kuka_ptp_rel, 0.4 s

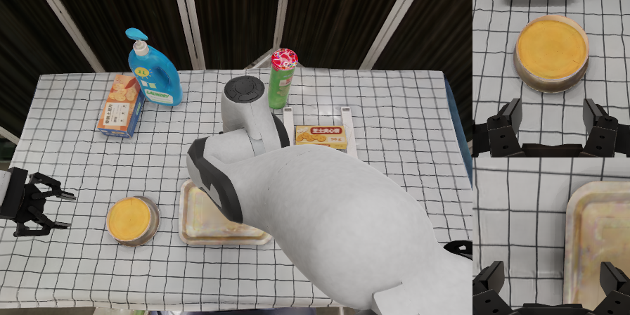R joints 34 25 -8 -120 6 142 61, 518 10 87, -3 0 -100, -99 -10 3, 85. L joints -66 15 104 -146 -43 115 109, 335 410 154, 5 -50 -87, -100 -10 0, 55. Camera 227 -13 839, 38 5 -92, 10 -100 -2

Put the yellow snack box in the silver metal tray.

R: PTP_REL {A1 -5.09, A2 1.28, A3 -0.88, A4 3.69, A5 0.96, A6 -3.89, A7 -5.36}
R: GRIP(84.7)
L: GRIP(55.0)
